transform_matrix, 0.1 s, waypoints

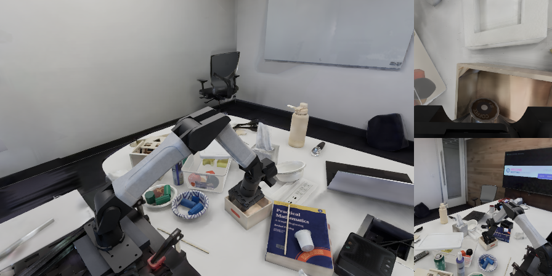R 443 -65 27, 27 34 -90, -11 -92 -38, 47. Camera -105 -469 663, 63 63 -44, 69 -72 -4
matrix: 0.958 -0.109 0.266 0.443 -0.199 -0.920 0.339 -0.065 0.208 -0.378 -0.902 0.027; gripper: 0.047

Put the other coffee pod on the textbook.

matrix: 0.958 -0.109 0.265 0.445 -0.195 -0.925 0.325 -0.068 0.210 -0.363 -0.908 0.028
